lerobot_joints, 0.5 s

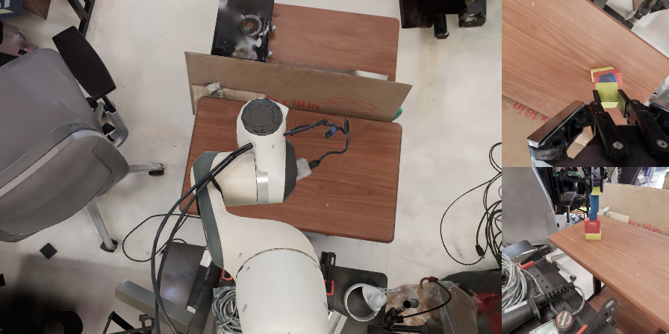R joints 6 13 6 -125 -3 139 -20, 548 120 196, 0 0 -100, -57 82 0, 29. Camera 314 94 1239, 20 4 -98, 18 -98 0
{"j1.pos": 5.8, "j2.pos": 13.5, "j3.pos": 6.4, "j4.pos": -124.9, "j5.pos": -3.0, "j6.pos": 138.8, "j7.pos": -20.2, "grip.pos": 33}

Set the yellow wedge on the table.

{"j1.pos": 5.4, "j2.pos": 10.3, "j3.pos": 5.8, "j4.pos": -124.2, "j5.pos": -2.2, "j6.pos": 135.1, "j7.pos": -16.8, "grip.pos": 0}
